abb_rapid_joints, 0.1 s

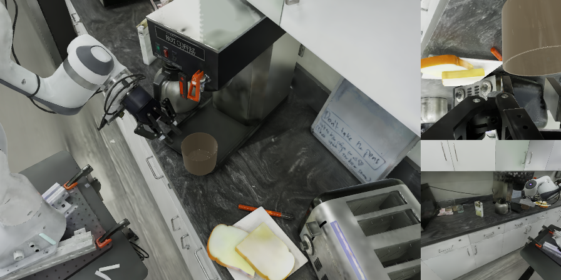R joints -16 -19 21 -158 -68 134 132, 420 -110 150, 29 -74 -61, 95 30 8, 34. Camera 129 -628 830, 41 50 -77, 77 -63 0
MoveAbsJ [-15.6,-18.6,20.7,-158.2,-68.2,133.8,132.2], vmax, fine, tool0;
g_MoveTo 34.1;

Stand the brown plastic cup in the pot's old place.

MoveAbsJ [-16.6,-18.8,19.6,-158.5,-69.7,135.3,132.1], vmax, fine, tool0;
